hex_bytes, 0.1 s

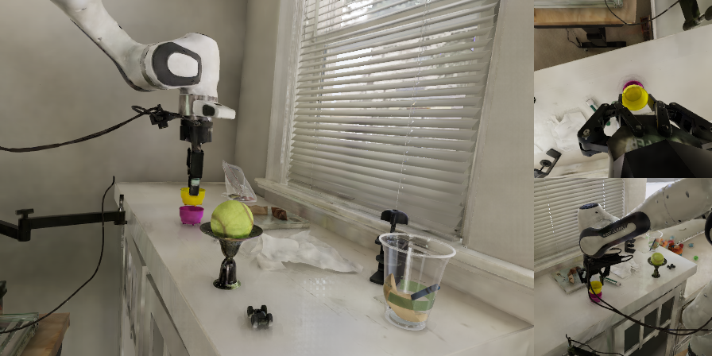R -161 158 844, 1 100 0, -26 0 97, 57. Camera 241, 1 13 99, 100 -9 0

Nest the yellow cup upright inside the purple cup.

800801839800800800CAF
